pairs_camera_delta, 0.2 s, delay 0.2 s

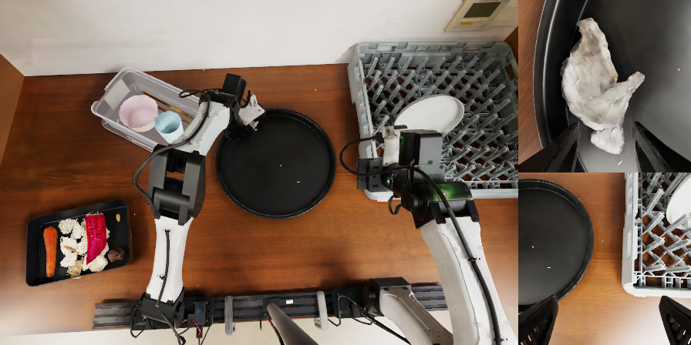R 270 -13 724, -2 -22 97, 100 -5 1, 85. L -55 -114 978, 17 19 97, 69 68 -25, 44. Camera 897, 0 -36 -93

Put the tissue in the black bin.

R: grip=-1 | L: position x=-1 y=+11 z=+7 rotation rx=-1.2 ry=-0.3 rz=+0.3 grip=+1
